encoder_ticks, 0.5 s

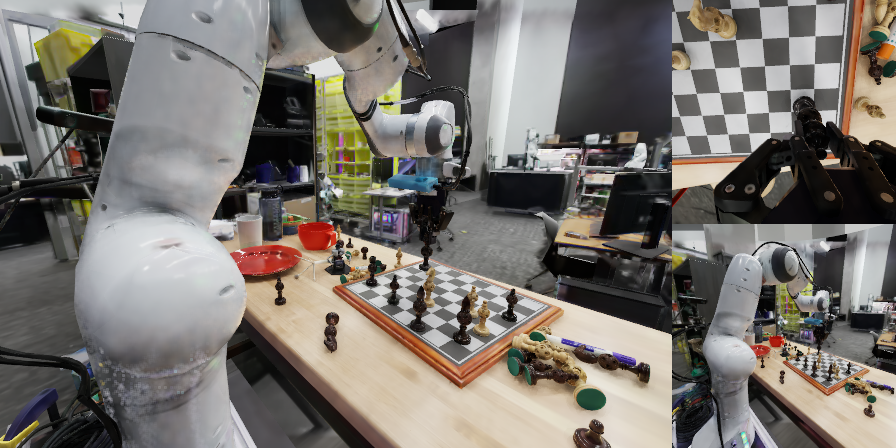R joints 0 19 8 -101 -3 121 21, 640 85 130, -1 0 -100, 21 98 0, 27. Camera -33 -309 361, 64 73 -25, 75 -66 -1
2047,2262,2142,898,2018,3428,2286,27

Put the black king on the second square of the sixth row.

2049,2268,2141,870,2015,3463,2291,0
